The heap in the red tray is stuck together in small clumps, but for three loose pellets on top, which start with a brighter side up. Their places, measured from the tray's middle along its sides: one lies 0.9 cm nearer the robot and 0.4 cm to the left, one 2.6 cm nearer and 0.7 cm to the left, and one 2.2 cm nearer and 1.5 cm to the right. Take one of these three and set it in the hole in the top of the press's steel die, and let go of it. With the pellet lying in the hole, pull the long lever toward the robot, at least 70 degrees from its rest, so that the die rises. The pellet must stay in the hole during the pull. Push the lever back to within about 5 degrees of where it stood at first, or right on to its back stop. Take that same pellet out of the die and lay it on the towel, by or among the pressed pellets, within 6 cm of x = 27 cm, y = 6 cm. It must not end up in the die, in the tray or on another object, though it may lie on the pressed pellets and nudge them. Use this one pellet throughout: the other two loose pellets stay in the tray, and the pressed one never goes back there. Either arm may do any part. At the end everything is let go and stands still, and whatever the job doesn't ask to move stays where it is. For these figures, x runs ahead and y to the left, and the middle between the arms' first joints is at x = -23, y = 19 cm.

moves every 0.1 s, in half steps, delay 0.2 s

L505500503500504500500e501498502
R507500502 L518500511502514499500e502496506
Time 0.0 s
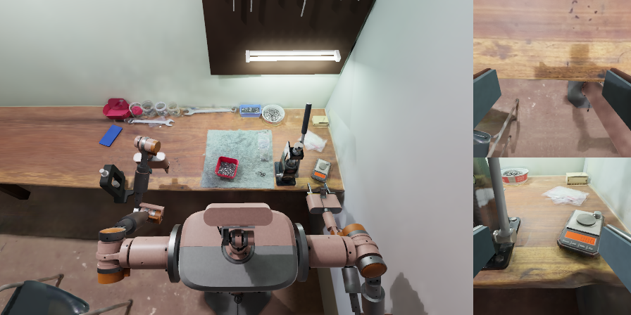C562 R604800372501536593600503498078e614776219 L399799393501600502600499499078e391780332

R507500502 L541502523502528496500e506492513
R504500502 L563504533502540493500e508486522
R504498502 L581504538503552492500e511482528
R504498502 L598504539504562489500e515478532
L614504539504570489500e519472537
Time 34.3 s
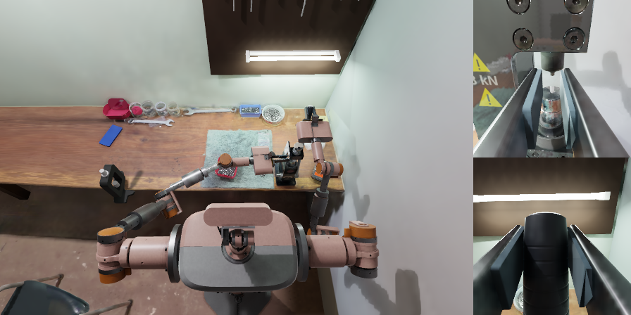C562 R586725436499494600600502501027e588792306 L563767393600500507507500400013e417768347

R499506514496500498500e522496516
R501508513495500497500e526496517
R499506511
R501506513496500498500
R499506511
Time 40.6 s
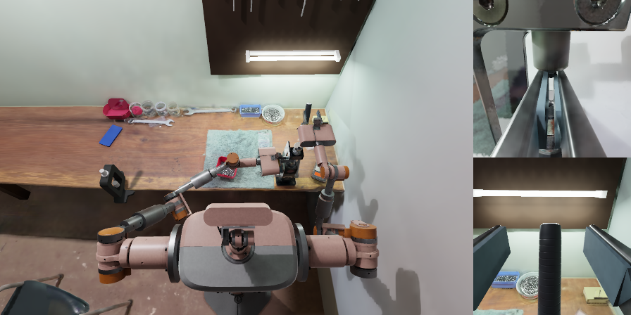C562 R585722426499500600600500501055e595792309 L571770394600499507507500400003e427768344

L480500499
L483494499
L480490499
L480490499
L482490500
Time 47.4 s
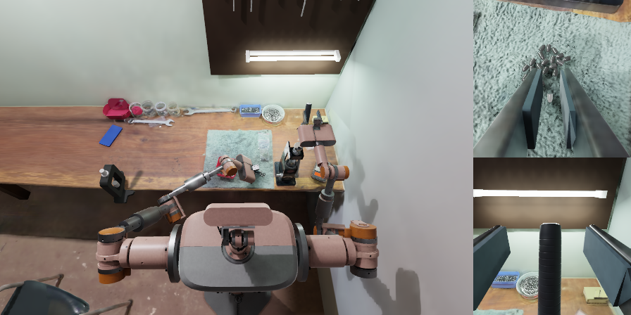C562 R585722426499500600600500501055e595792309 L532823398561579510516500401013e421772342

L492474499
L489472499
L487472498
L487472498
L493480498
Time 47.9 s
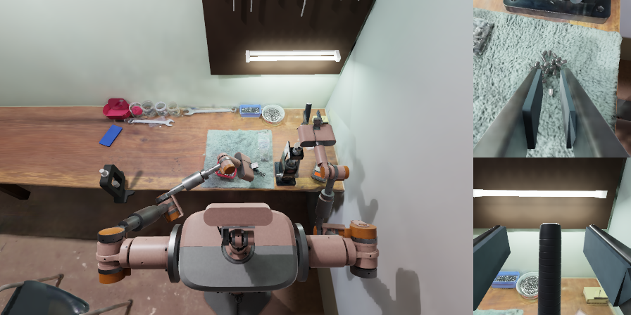C562 R585722426499500600600500501055e595792309 L530817398561579510516500401013e418771343

L497490500
hold
hold
hold
hold
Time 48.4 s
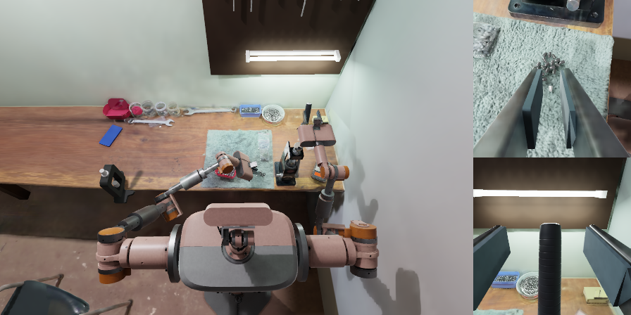C562 R585722426499500600600500501055e595792309 L529813397561579510516501401013e417771344

hold
hold
hold
hold
hold
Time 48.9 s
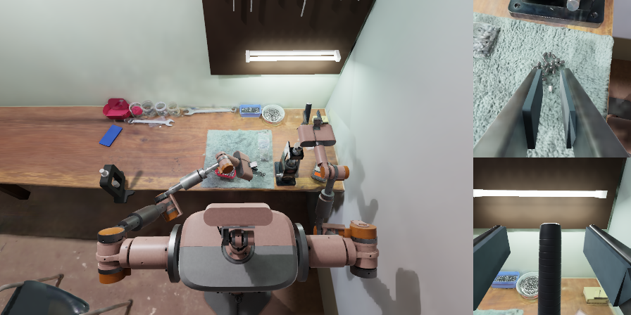C562 R585722426499500600600500501055e595792309 L529813397561579510516500401013e417771344

hold
hold
hold
hold
hold
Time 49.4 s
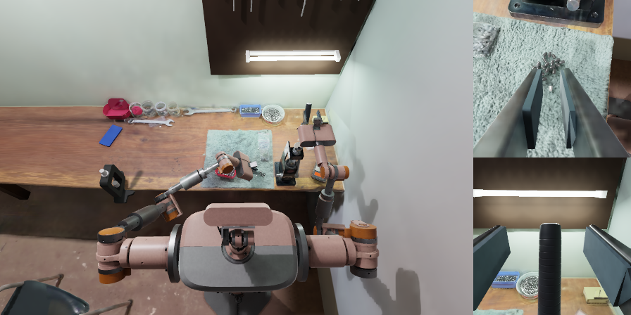C562 R585722426499500600600500501055e595792309 L529813397561579510516500401013e417771344

done
